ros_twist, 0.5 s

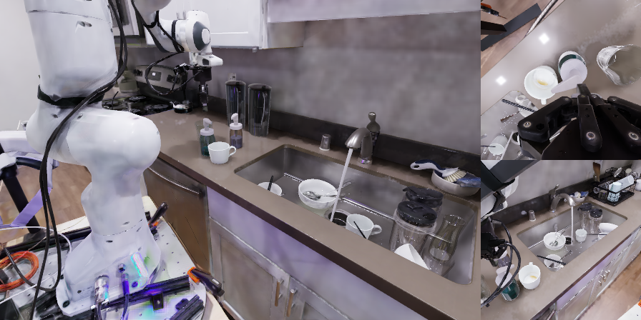R 437 377 211, 0 -1 -100, 49 87 -1, 0. Camera -22 -492 468, 53 71 -46, 80 -60 -1

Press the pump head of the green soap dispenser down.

twist: {linear: {x: -0.001, y: 0.003, z: -0.055}, angular: {x: 0.00, y: 0.00, z: 0.00}}
gripper: {position: 0.000}
